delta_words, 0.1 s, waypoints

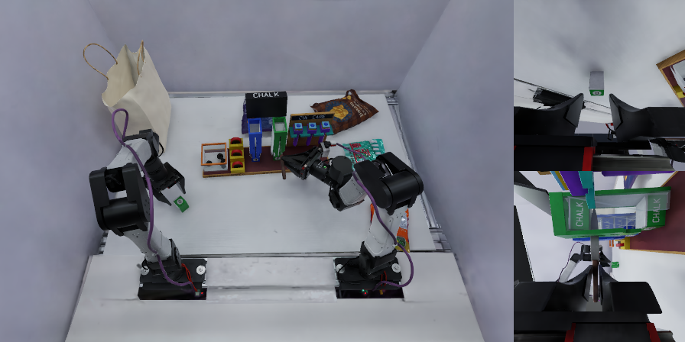R 93 812 507, -78 3 63, 0 100 -4, 12. L -284 885 406, 9 99 -9, 70 0 71, 52. Camera 954, 0 87 49, 100 0 0

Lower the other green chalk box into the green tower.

R right 0 tipaway 0 close 12 L right 1 down 14 away 4 tipaway 0 open 1
